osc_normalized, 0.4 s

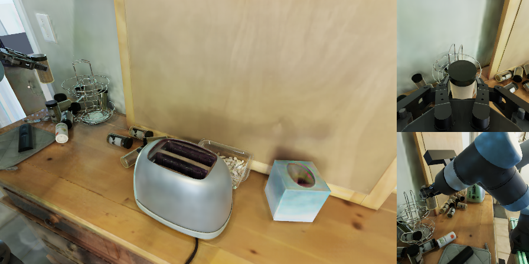R 441 227 278, 81 -28 -52, -34 -94 0, 40. Camera 35 -561 526, 75 34 -57, 44 -90 5

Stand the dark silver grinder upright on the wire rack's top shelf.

[0.139, 0.040, -0.019, 0.000, 0.000, 0.000, 1.00]
